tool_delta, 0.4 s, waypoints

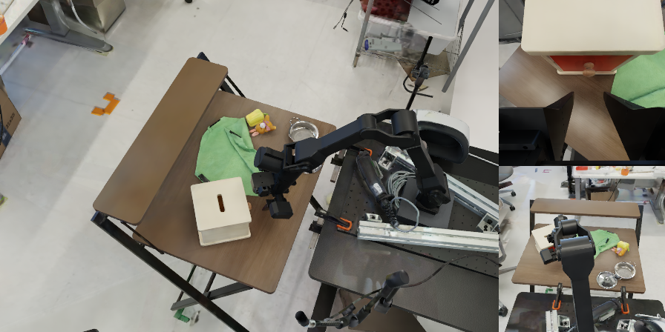R 42 1222 665, -43 90 -9, -21 0 98, 46. Camera 1297, 0 84 54, 100 0 0

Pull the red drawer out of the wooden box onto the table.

R530500535500500500499
